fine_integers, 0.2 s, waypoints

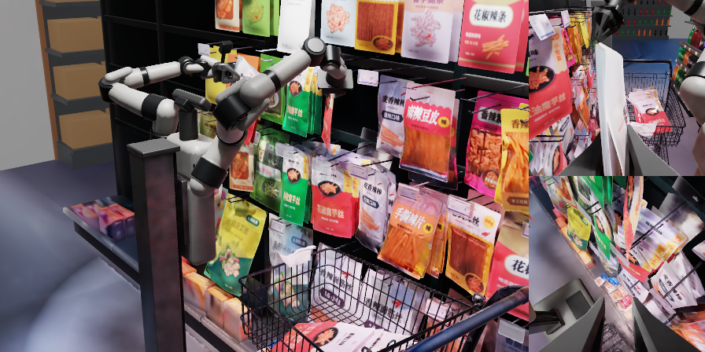R 372 -280 1371, 41 60 -69, 82 -58 -2, 22. L 302 102 1375, 3 -100 -6, -100 -3 0, 14. Base. Camera -882 -1603 1768, 57 75 -34, 80 -60 0
37196,-28030,137089,-23022,-11765,-9708,2185,30159,10187,137517,12760,-12420,11954,1374,0,0,0

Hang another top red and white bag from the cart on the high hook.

36186,-31026,133089,-23681,-11825,-8187,2952,30161,10086,137581,12694,-12383,11951,0,-7,-3,-9
